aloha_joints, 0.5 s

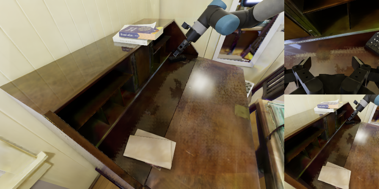R joints -229 -64 102 -138 -57 -42, 619 -296 113, 51 25 -82, 1 -96 -28, 85. Camera 423 419 444, 42 -59 -69, -85 -52 -7
[-3.989, -1.124, 1.774, -2.403, -0.996, -0.730, 1.00]

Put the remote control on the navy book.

[-4.076, -0.829, 1.188, -1.884, -1.159, -1.634, 1.00]
